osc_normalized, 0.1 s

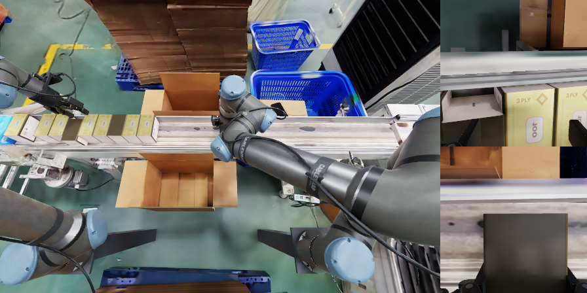R 509 -132 94, 14 0 -99, 0 -100 0, 68. L 556 543 113, 0 -29 -96, 0 -96 29, 87. Camera 102 -91 816, 39 -1 -92, 0 -100 1

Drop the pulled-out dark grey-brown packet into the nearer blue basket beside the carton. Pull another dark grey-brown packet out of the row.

[0.033, -0.023, 0.157, 0.000, 0.000, 0.000, -0.04, 0.000, 0.000, 0.000, 0.000, 0.000, 0.000, -0.99]
